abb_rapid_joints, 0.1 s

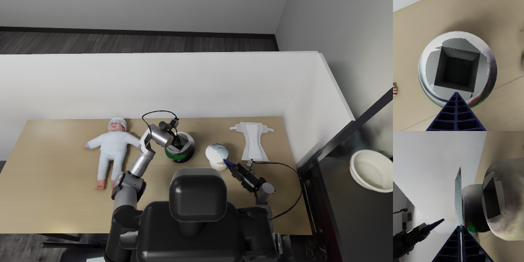R joints 0 -20 -9 -83 -118 54 -104, 424 -197 162, 79 60 -7, -5 -4 -100, 4. L joints -54 25 -18 -88 34 91 78, 533 98 220, 46 -20 -87, -41 -91 0, 0. Camera -93 -20 1284, 54 -1 -84, -2 -100 0
T_ROB_R: MoveAbsJ [0.1,-20.1,-9.2,-82.6,-118.0,53.5,-104.4], vmax, fine, tool0;
T_ROB_R: g_MoveTo 4.0;
T_ROB_L: MoveAbsJ [-54.4,25.1,-18.2,-87.7,34.1,91.3,77.6], vmax, fine, tool0;
T_ROB_L: g_MoveTo 0.0;

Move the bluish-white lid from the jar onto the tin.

T_ROB_R: MoveAbsJ [-1.4,-19.6,-5.5,-85.9,-114.9,50.4,-101.3], vmax, fine, tool0;
T_ROB_R: g_MoveTo 0.0;
